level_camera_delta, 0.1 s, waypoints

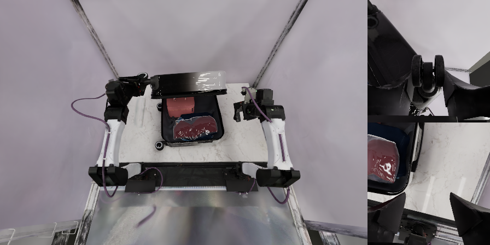R 305 691 439, -17 77 61, 97 1 26, 83. L -226 529 560, 22 13 97, 0 -99 13, 47. Camera 963, -3 87 50, 100 3 0

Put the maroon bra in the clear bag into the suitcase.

R501500500500500499501 L510545447480510496491
